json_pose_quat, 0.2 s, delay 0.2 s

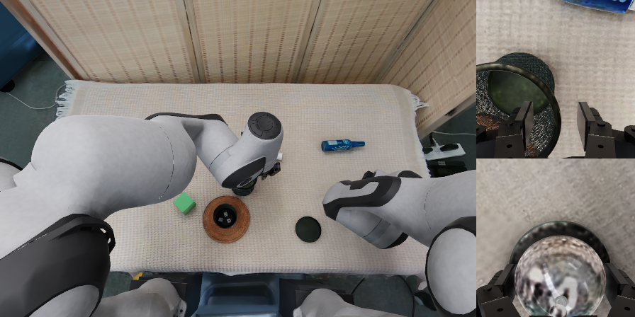R 308 -351 23, 1 1 -100, -48 -88 -1, 65. L 389 -31 100, 0 0 -100, 9 -100 0, 36. Camera 133 3 876, 37 3 -93, 6 -100 -1
{"right": {"position": [0.308, -0.351, 0.023], "rotation": [0.004, -0.969, 0.248, -0.005], "gripper": 0.065}, "left": {"position": [0.389, -0.031, 0.100], "rotation": [0.001, 0.999, 0.045, 0.000], "gripper": 0.036}}

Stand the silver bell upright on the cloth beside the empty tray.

{"right": {"gripper": 0.025}, "left": {"position": [0.389, -0.032, 0.099], "rotation": [0.003, 0.999, 0.046, -0.001]}}
